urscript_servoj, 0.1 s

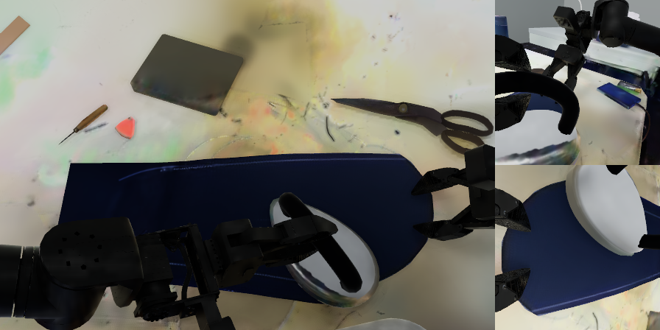R joints -9 -46 17 -114 2 28 77, 380 -160 10, 2 65 -76, 100 -2 1, 51. L joints -123 60 -154 -146 -6 12 8, 306 -9 147, 28 -85 -45, -31 36 -88, 29. Camera 157 -3 849, 34 14 -93, 4 -99 -14
servoj([-0.1641, -0.8019, 0.3004, -1.9956, 0.0336, 0.4850, 1.3357]) # right
rq_move(114) # right
servoj([-2.1516, 1.0449, -2.6902, -2.5548, -0.1115, 0.2151, 0.1481]) # left
rq_move(176) # left

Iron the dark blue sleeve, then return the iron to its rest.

servoj([-0.1615, -0.8041, 0.3047, -1.9952, 0.0381, 0.4951, 1.3354]) # right
rq_move(117) # right
servoj([-2.2575, 1.2687, -2.8218, -2.5213, -0.2312, 0.0688, 0.0281]) # left
rq_move(255) # left
